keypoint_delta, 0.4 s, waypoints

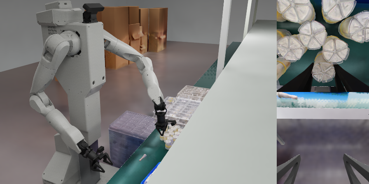R -198 1008 1361, 81 39 -43, -46 -1 -89, 89. L 175 906 1617, 12 99 -6, -43 0 -90, 39. Base. Camera 955, 0 34 94, 100 0 0

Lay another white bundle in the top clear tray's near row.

R500500500498500496502500504 L490468507499500513490500492 B500500500
